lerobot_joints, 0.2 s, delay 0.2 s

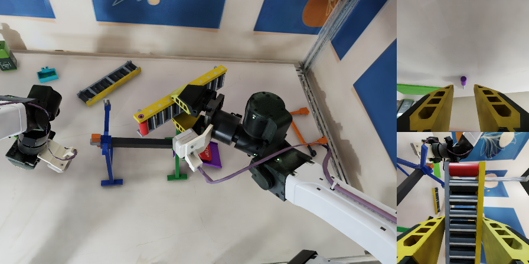R joints 30 74 46 24 -28 -90, 327 -32 278, 53 84 -9, 7 6 100, 54. L joints -6 107 67 -47 -26 101, 345 345 29, 10 43 -90, -96 27 2, 32. Camera -1 -2 699, 53 -14 -84, -8 -99 12
{"right_j1.pos": 30.0, "right_j2.pos": 74.3, "right_j3.pos": 45.7, "right_j4.pos": 23.5, "right_j5.pos": -27.8, "right_j6.pos": -90.3, "right_grip.pos": 58, "left_j1.pos": -6.1, "left_j2.pos": 106.9, "left_j3.pos": 67.2, "left_j4.pos": -46.7, "left_j5.pos": -26.0, "left_j6.pos": 101.3, "left_grip.pos": 35}

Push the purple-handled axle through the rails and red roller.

{"right_j1.pos": 30.0, "right_j2.pos": 74.3, "right_j3.pos": 45.7, "right_j4.pos": 23.5, "right_j5.pos": -27.8, "right_j6.pos": -90.3, "right_grip.pos": 45, "left_j1.pos": -4.4, "left_j2.pos": 108.1, "left_j3.pos": 65.8, "left_j4.pos": -42.1, "left_j5.pos": -25.7, "left_j6.pos": 102.6, "left_grip.pos": 35}
